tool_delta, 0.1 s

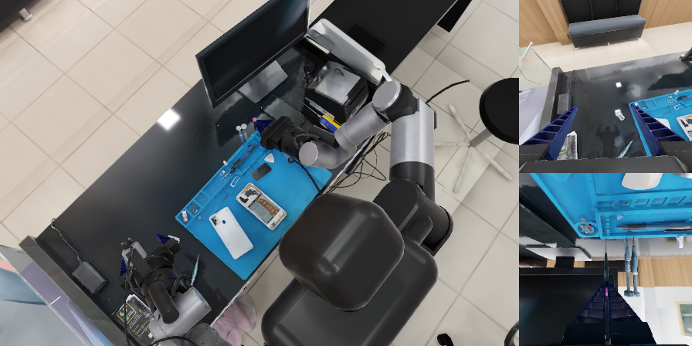R -10 1209 563, -61 55 57, -68 1 -74, 6. L -315 1089 147, -53 56 64, 78 2 62, 103. Camera 1313, 0 95 31, 100 0 0

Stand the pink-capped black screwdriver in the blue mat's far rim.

R500500500500500500494
